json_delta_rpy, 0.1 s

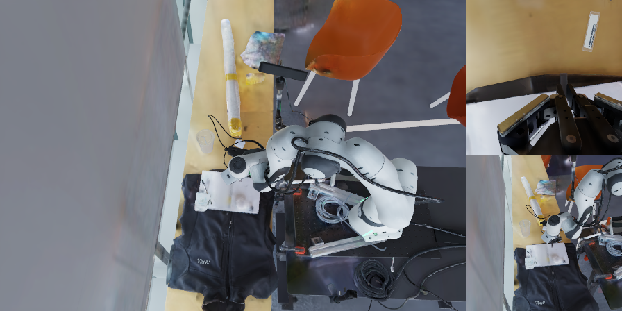R 545 -225 35, -5 -32 -95, -99 15 0, 10. Camera 528 464 1590, 4 -45 -89, -100 -9 0

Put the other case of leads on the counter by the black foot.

{"arm": {"position": {"x": -4.8, "y": -4.5, "z": 11.1}, "rotation": {"roll": -0.1, "pitch": 0.0, "yaw": -0.5}, "grip": 0.00}}
